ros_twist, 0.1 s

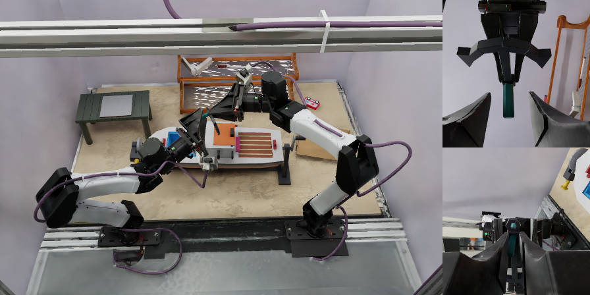R 223 23 355, 22 97 -11, 26 -17 -95, 15. L 208 56 342, 55 -78 31, 26 -19 -95, 47. Camera -638 29 1172, 66 -2 -75, -4 -100 0

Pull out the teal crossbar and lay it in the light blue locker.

right_twist: {linear: {x: 0.000, y: 0.000, z: 0.000}, angular: {x: 0.00, y: 0.00, z: 0.00}}
right_gripper: {position: 0.000}
left_twist: {linear: {x: 0.012, y: 0.004, z: -0.004}, angular: {x: -0.01, y: 0.03, z: 0.01}}
left_gripper: {position: 0.044}
